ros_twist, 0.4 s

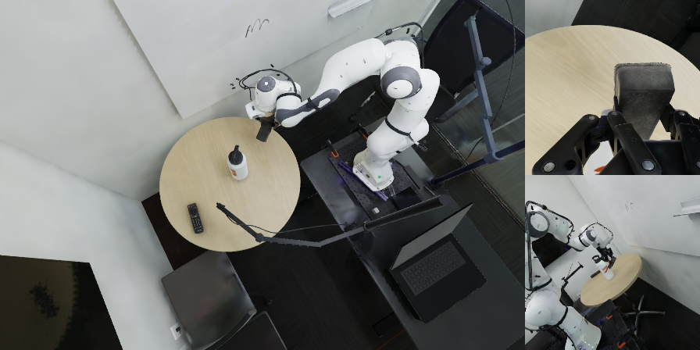R 380 -399 211, -4 -3 -100, -54 84 -1, 44. Camera 715 140 1384, -15 -26 -95, -86 50 0

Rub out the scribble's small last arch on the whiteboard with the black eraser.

twist: {linear: {x: -0.121, y: -0.135, z: 0.201}, angular: {x: -0.47, y: 0.43, z: 0.68}}
gripper: {position: 0.004}
